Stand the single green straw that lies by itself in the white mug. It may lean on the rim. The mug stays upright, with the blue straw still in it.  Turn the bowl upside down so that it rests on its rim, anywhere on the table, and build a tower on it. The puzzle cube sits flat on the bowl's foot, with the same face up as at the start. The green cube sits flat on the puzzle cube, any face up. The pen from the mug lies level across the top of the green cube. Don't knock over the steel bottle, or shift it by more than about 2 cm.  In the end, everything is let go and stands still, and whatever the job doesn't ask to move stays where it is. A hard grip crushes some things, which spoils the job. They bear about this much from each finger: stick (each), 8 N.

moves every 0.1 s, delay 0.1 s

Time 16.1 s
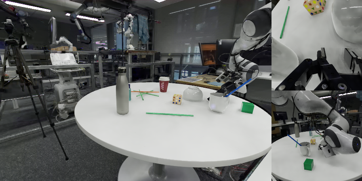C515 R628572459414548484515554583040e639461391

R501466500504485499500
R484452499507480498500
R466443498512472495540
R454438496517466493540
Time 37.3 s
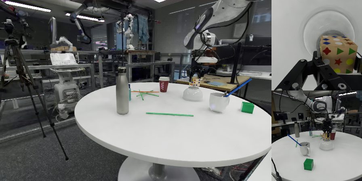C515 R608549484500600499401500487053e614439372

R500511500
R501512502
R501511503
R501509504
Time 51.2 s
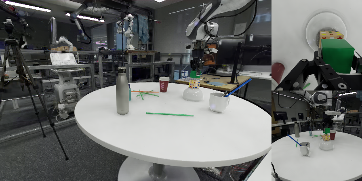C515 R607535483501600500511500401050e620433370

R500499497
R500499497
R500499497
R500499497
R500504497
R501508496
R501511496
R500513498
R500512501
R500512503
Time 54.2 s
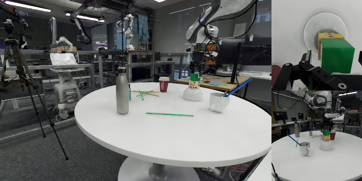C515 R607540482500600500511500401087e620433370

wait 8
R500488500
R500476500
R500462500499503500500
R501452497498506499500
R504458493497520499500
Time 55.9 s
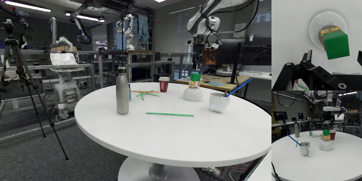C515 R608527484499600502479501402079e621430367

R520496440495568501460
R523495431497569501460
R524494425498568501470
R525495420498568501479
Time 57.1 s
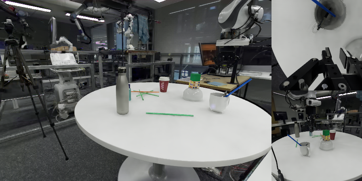C515 R630527438500600498420501560023e642409333

R509529462501552499500
R506536471501547499500
R503533479500536499500
R502528485500527498500
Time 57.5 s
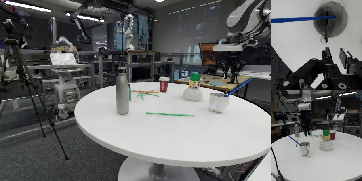C515 R632534431499600500454500589023e646408329

R502519490499517499500
R502512492499510499500
R501507493499505499500
R501505493499504500500
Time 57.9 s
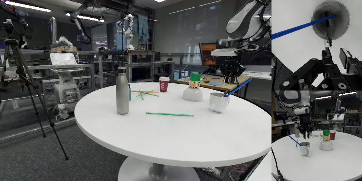C515 R633538430500600500469500595023e644408330

R500504493
R500504492
R500504493
R500503494
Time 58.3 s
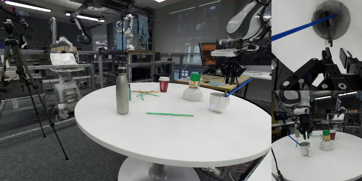C515 R633539429500600500471500596023e644408330

R500501497
hold
hold
hold
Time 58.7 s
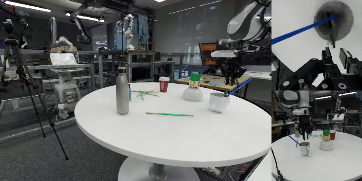C515 R633540428500600499472501596023e644408330

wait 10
R497507500500494499500
R494514501500489499500
R495518502500489499500
R497521503500492499500
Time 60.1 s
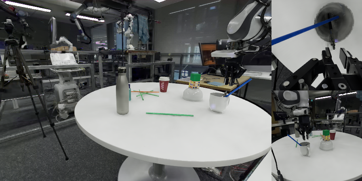C515 R632540427500600500468500595023e644408330

R498522504499496500500
R499521505
R499520506
R499520506
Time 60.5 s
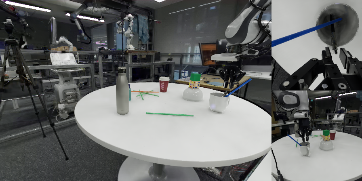C515 R632545427500600499464501593023e642409333

R499519506
R499519506
R499518505
R499517505
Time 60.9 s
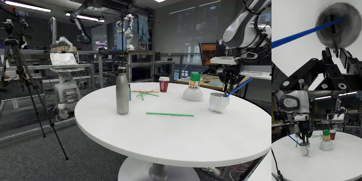C515 R632549427499600499464501593023e639410336

R499513505
R499510505
R500507505
R499505505
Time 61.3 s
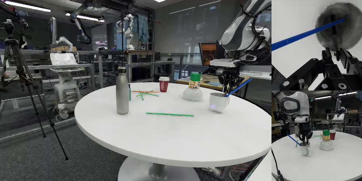C515 R631551427500600499464501593023e637410338

R499505505
R499505505
R500505505
R500504504
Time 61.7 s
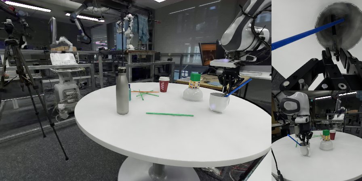C515 R631552427499600499464501593023e636411339

R499502504
R499500504
R500499503
R501498501
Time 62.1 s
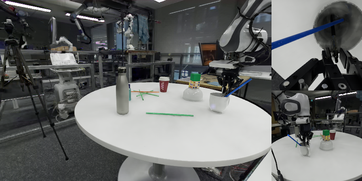C515 R631553429500600499463501593023e635411340

hold
R501499498
R501499498
R501499498
R500499498
R500499498
R499499498
R499499498
R499499498500499500476
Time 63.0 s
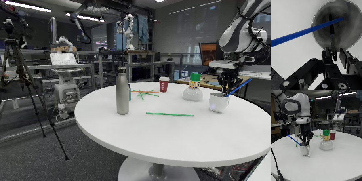C515 R631553429500600499463501593023e635411340

R500499498500499500476
R500499498500500500479
R500499498500500500488
R500499498500500500488
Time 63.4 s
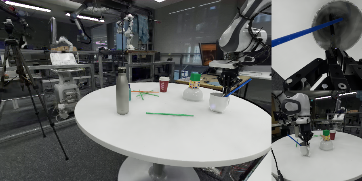C515 R631553429500600499463501593011e635411340

R500499498500500500488
R500499498
R500499498
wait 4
R503494501
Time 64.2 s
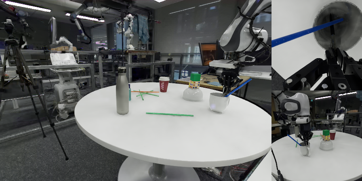C515 R631552428500600499462501593011e635411339

R506489503
R509482504
R511476505
R516466508
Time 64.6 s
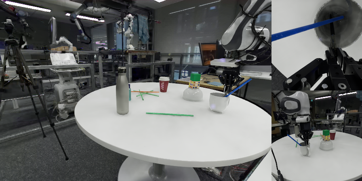C515 R633549429501600500461501592011e638410337

R521458511
R527447514
R532439516
R527441520499503503490
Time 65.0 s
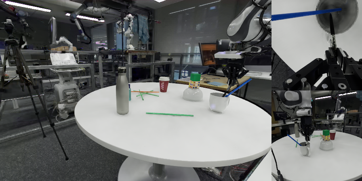C515 R639539431501600499461501592011e644409332

R519445523499503505490
R500457535496504513490
R484467547494505521490
R471479562492506528490
